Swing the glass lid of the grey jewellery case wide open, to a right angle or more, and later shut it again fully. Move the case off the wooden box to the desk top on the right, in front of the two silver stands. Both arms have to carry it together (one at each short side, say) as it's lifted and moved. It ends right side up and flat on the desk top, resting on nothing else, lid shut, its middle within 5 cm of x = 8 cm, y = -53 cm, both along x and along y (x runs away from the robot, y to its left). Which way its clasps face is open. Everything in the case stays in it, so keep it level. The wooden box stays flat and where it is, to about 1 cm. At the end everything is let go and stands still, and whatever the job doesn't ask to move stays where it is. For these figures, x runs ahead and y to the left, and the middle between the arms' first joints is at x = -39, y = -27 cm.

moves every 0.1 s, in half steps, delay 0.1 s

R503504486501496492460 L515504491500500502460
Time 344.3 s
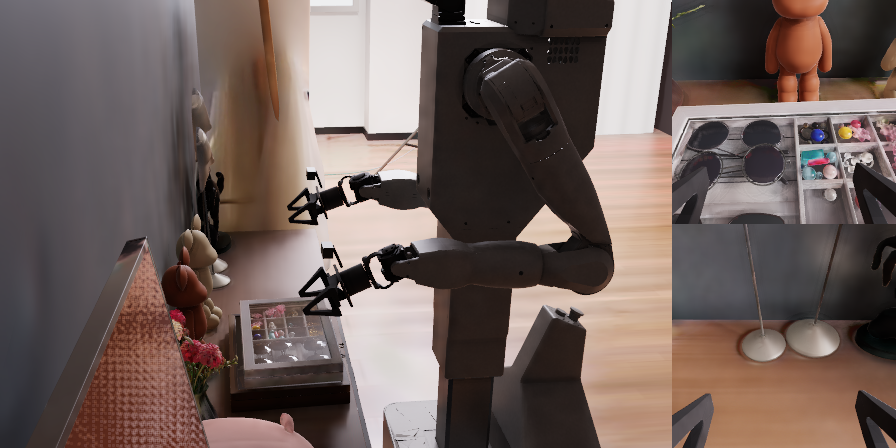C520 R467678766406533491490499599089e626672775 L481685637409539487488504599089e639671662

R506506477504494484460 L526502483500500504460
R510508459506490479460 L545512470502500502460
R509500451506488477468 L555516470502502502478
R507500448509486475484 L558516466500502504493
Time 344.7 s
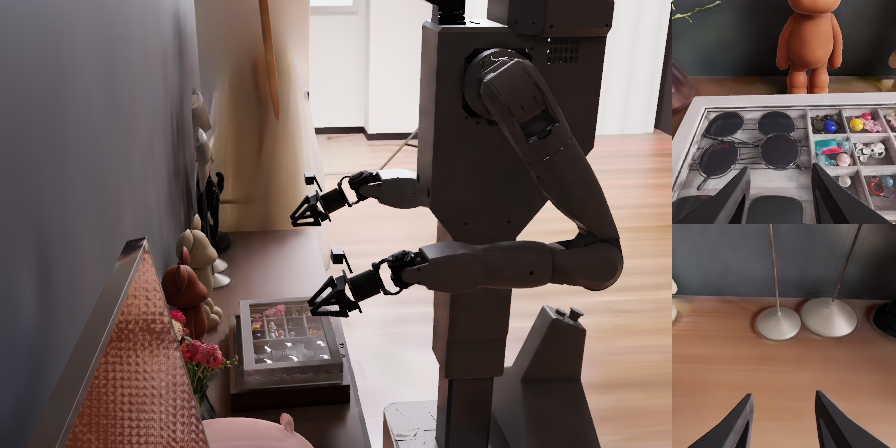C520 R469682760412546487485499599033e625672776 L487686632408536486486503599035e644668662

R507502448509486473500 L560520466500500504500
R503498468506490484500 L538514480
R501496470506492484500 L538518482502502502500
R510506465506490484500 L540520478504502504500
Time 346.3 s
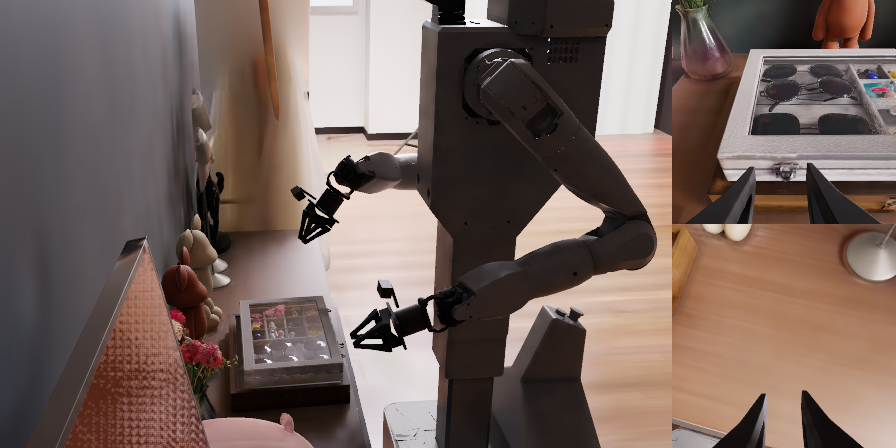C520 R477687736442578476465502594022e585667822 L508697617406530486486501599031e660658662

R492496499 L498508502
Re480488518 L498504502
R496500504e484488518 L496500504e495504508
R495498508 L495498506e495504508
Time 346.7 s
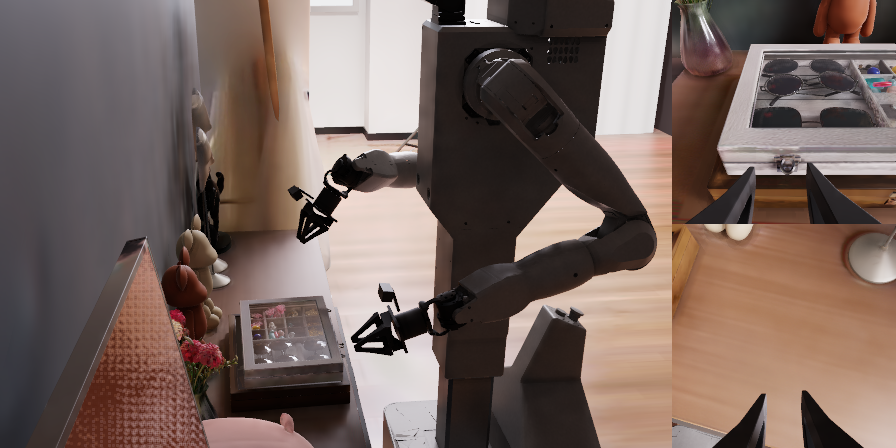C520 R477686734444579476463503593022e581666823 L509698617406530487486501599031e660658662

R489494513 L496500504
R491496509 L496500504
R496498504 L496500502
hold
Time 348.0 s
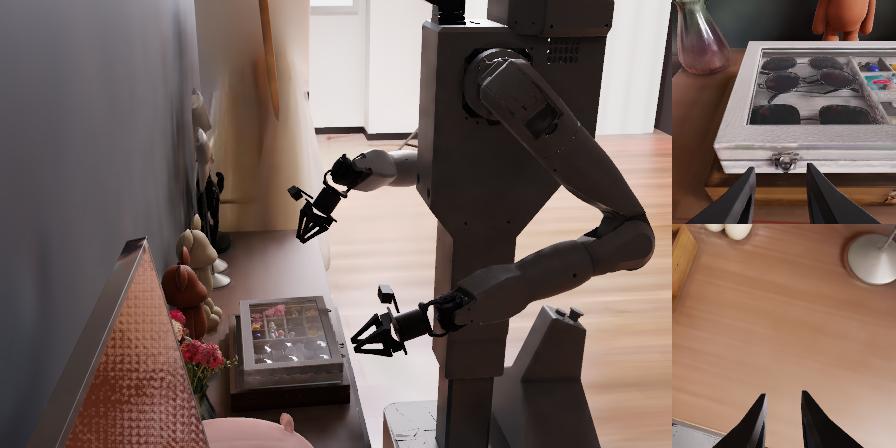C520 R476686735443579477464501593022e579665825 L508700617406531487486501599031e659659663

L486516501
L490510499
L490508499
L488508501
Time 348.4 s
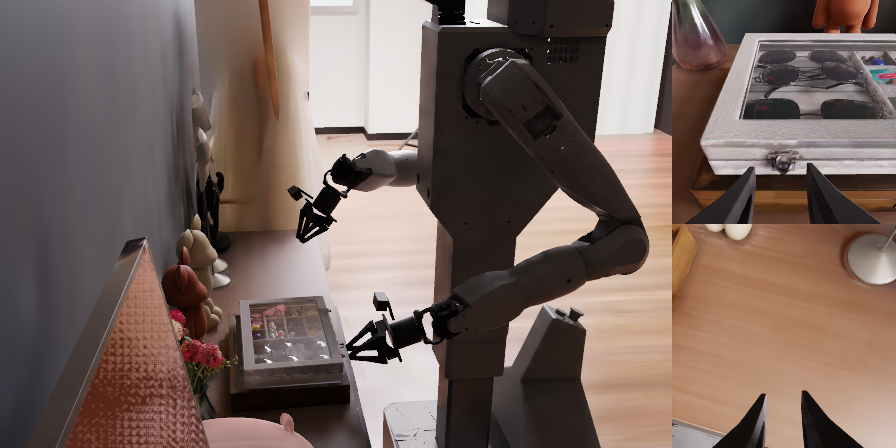C520 R476686735443579477464501593022e579665825 L506704617406530487486500599031e656661663

L486508501
L486506499
L490504497
L496500498500498500495
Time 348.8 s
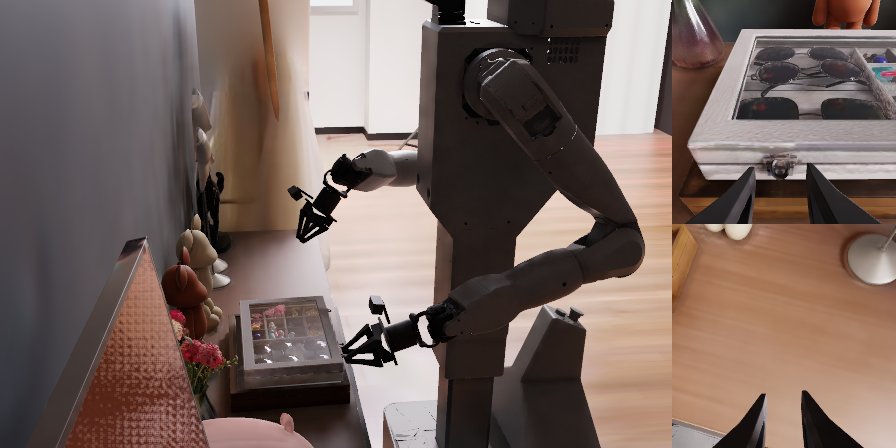C520 R476686735443579477464501593022e579665825 L504706617406530487487500599031e654662663

L498498500500500500495
L500498500500500500492
L500498500500500502492
L500498500500500502492
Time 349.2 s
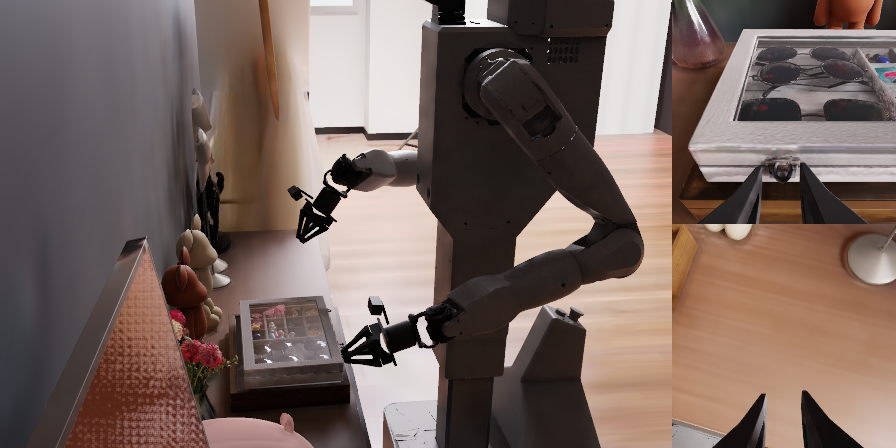C520 R476686735443579477464501593022e579665825 L503706617406530487486500599021e653663663

L500500500500500500492
L500500502500500500493
L500500500500500500494
L500500500500500500495
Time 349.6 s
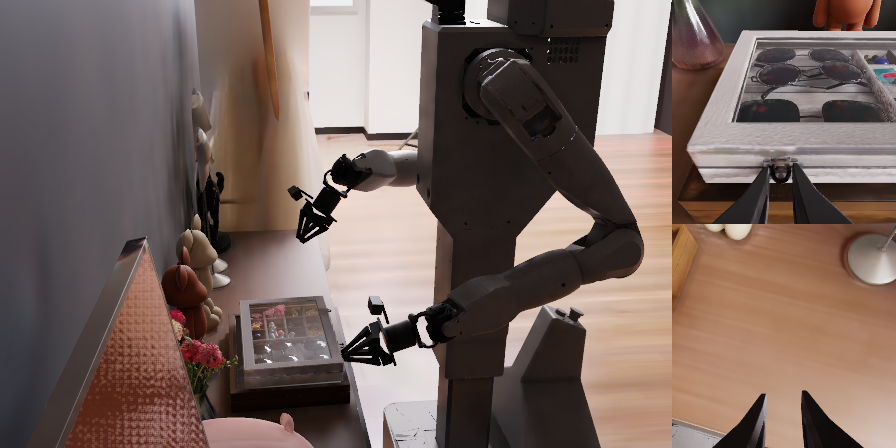C520 R476686735443579477464501593022e579665825 L503706617405530487486500599014e653663663

L500500500500500500495
L500500500500500500506
hold
hold
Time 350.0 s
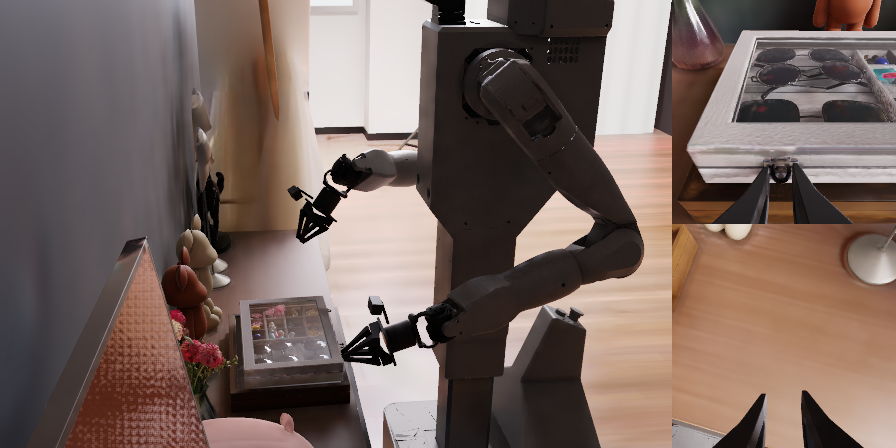C520 R476686735443579477464501593022e579665825 L503706617405530487486500599014e653663663

hold
L500494500
L502486500
L502470500500500498500
L498452500500500496500
L494430501
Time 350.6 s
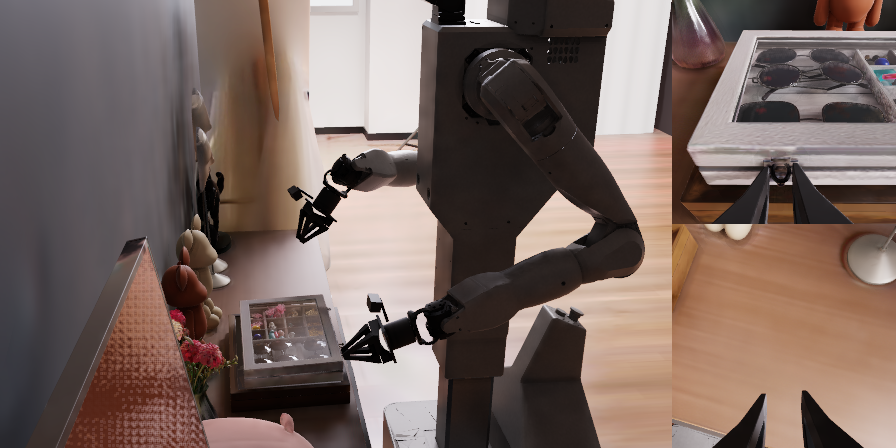C520 R476686735443579477464501593022e579665825 L503704617406533487486500599014e654662662

L490416501500502500500
L480406500500500498500
L472404497500500498500
L462404496500502500500
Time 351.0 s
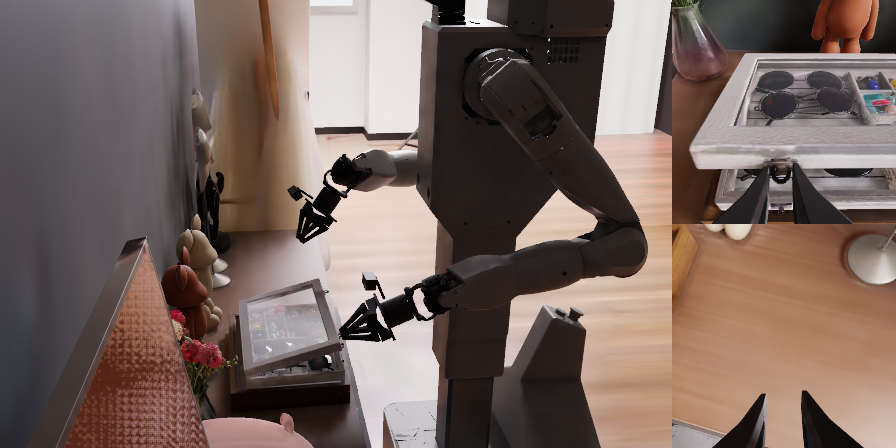C520 R476686735443579477464501593022e579665825 L502692617409538487486500599014e654662660

L452400493498502502500
L442402494498502502500
L436404493500502502500
L430412493500502502500
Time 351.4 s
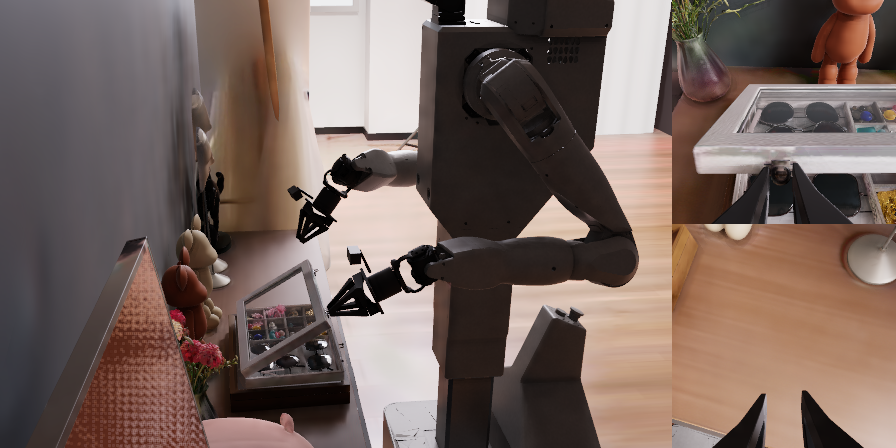C520 R476686735443579477464501593022e579665825 L495677616411543487486500599014e646667655

L428416493500500500500
L424424492500500500500
L423432490500500500500
L422442492500502500500
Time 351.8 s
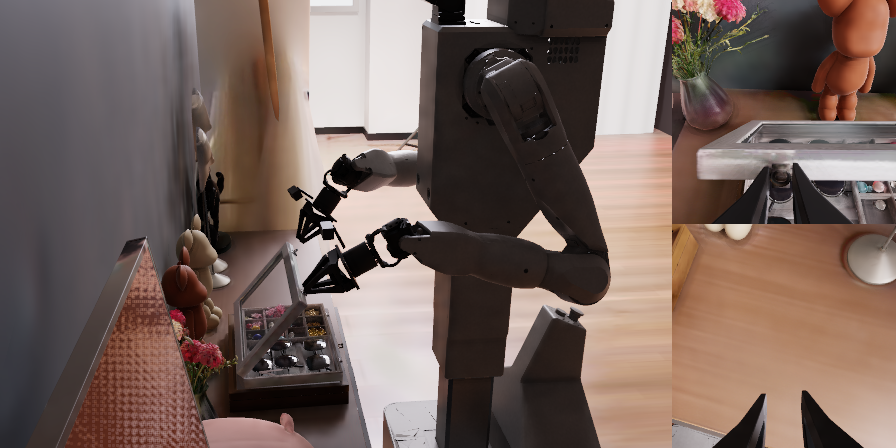C520 R476686735443579477464501593022e579665825 L482664614412546487486501599014e629674648

L422448492500502500500e400518452
L444464494e432508459
L444472494500502500500
L434472493500500498500
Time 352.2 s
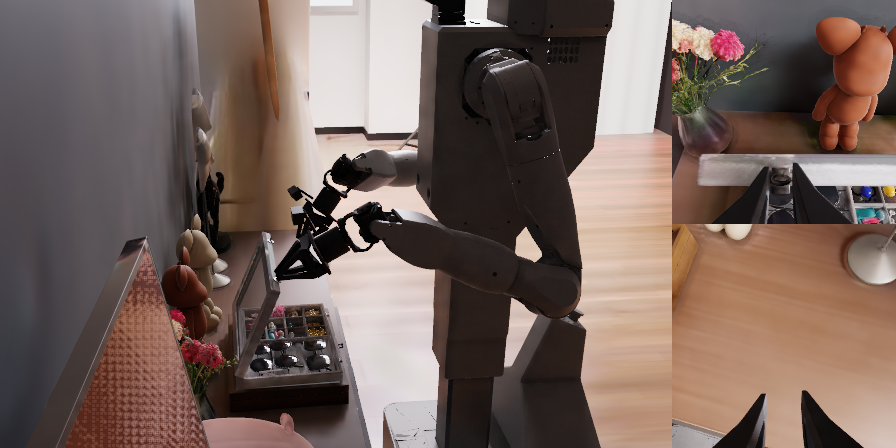C520 R476686735443579477464501593022e579665825 L469657612413548487486501599014e613677639

L444476494e456474385
L440484494500504496500e455466375
L440486494500504496500e448468396
L440488494e444476424
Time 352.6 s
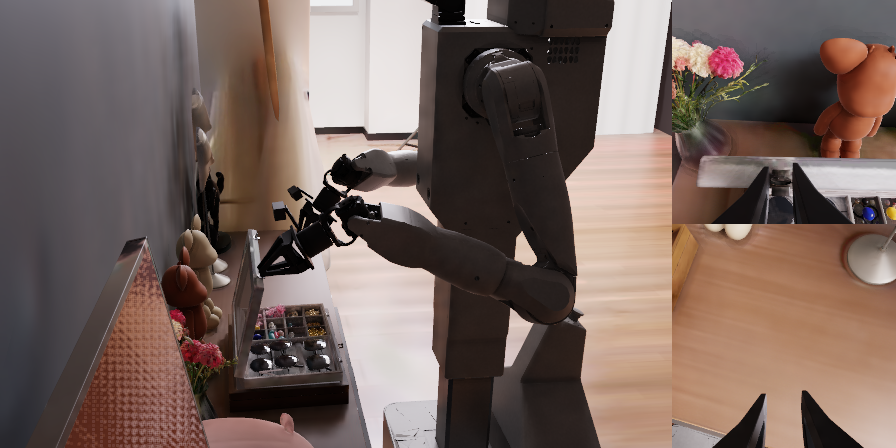C520 R476686735443579477464501593022e579665825 L460655611414550486485501599014e605674625

L462492496
L474494497500502500500
L476496500e480484464
L474500499502500498500e481478454
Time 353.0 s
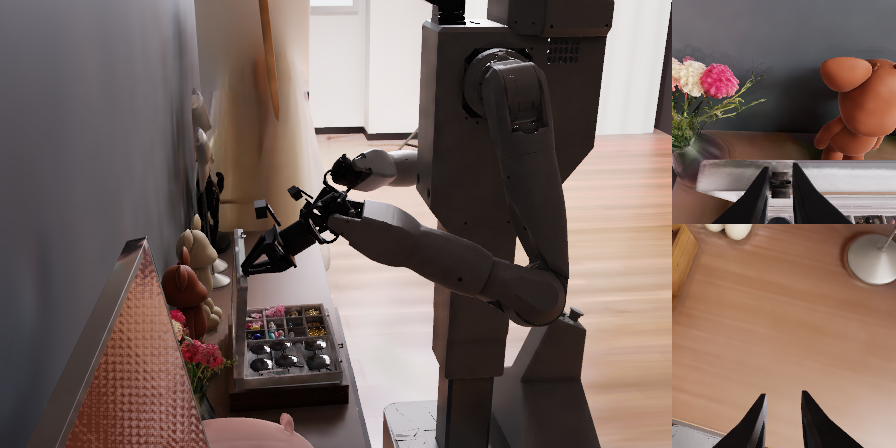C520 R476686735443579477464501593022e579665825 L453654610415551487485501599014e598671616

L480500500
L484500500
L484502502e490480465
L484502500500500498500e489472451
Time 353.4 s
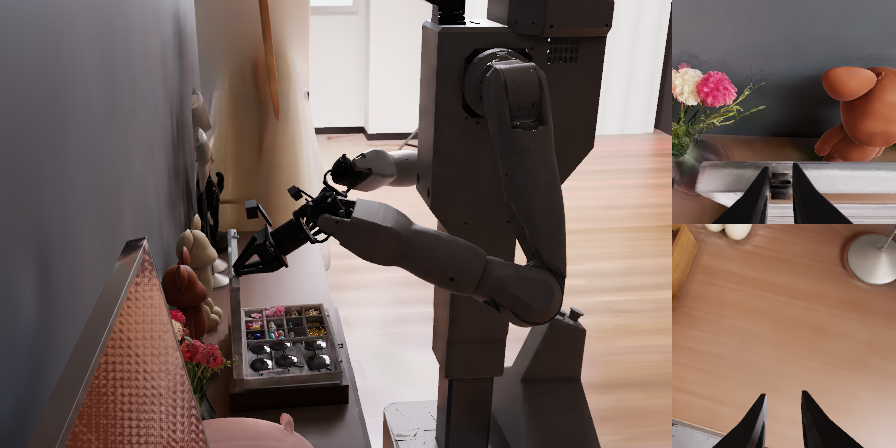C520 R476686735443579477464501593022e579665825 L449654609415552487485501599014e595668609

L484504502
L488502501
L494502503e498484478
L500500504e502486478
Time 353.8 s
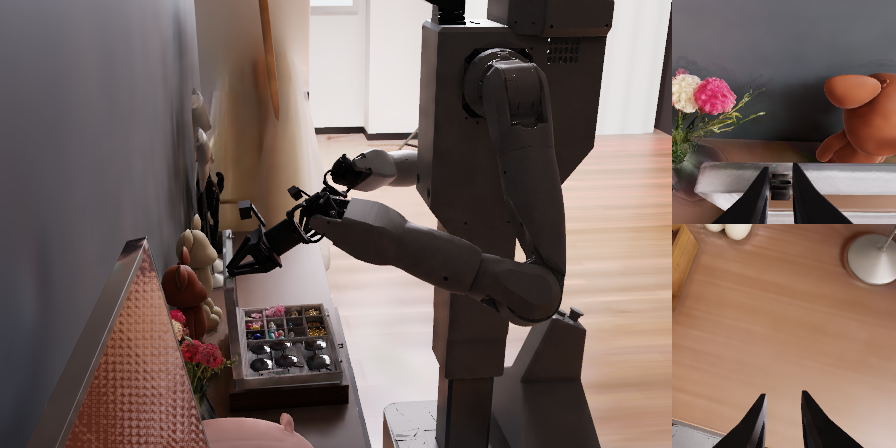C520 R476686735443579477464501593022e579665825 L446654609416552487485501599014e593664603

L499502506
hold
hold
L500500504
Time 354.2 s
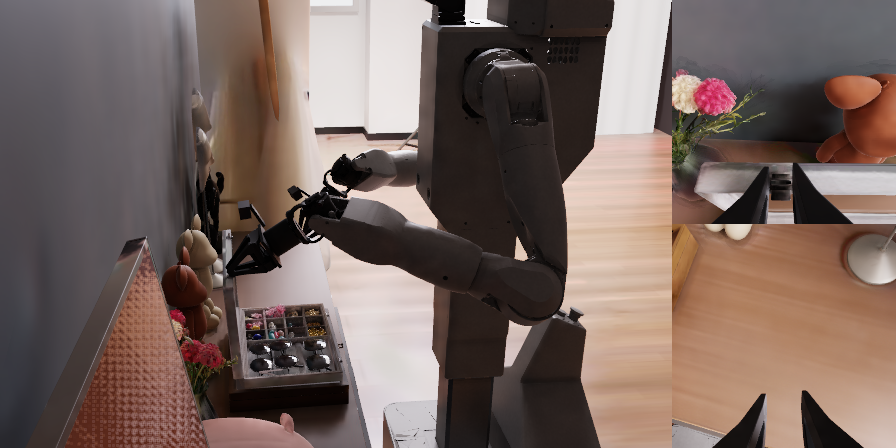C520 R476686735443579477464501593022e579665825 L446654609416552487485501599014e594663601

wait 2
L519500506
L537498508502502502500
L557502512501502506500e568468461
L561506512e576458449
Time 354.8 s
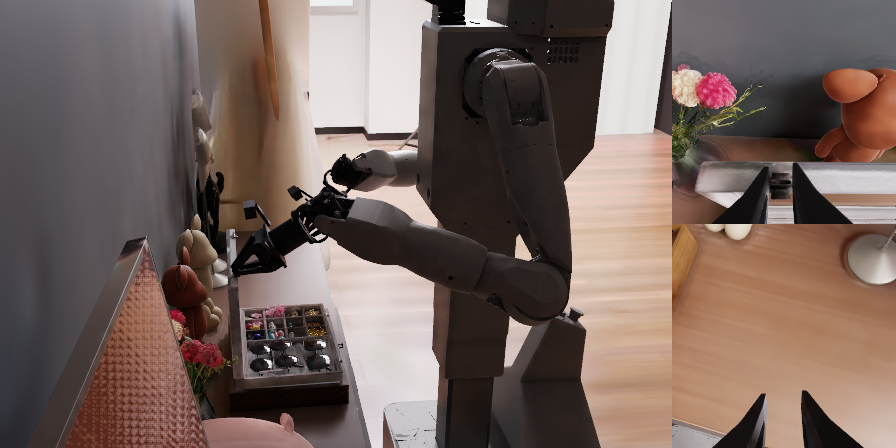C520 R476686735443579477464501593022e579665825 L450654610415551487485500599014e597662600

L555506510496502502500
L543506508496502502500
L534508505e541472476
L522506504e525468468
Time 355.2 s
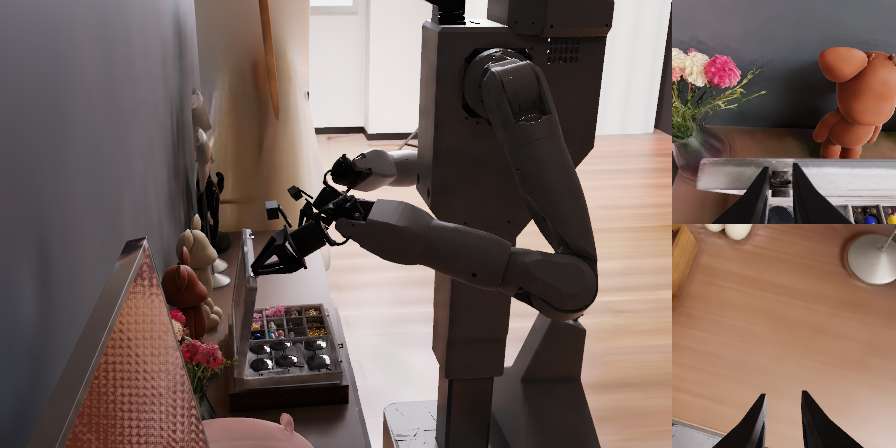C520 R476686735443579477464501593022e579665825 L459654611414549487485500599014e608657594

L510504503498502500517
L504502500500500500517
L502500500500500500511
hold
